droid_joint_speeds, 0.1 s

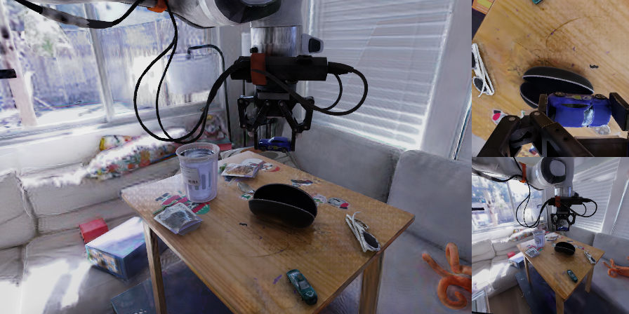R joints -3 1 -9 -96 0 99 -45, 560 -124 211, 3 1 -100, -54 84 -1, 68. Camera 125 -460 415, 64 66 -38, 71 -70 -2

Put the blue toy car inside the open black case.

[0.07, 0.13, 0.00, -0.46, 0.03, 0.56, 0.48, 0.68]
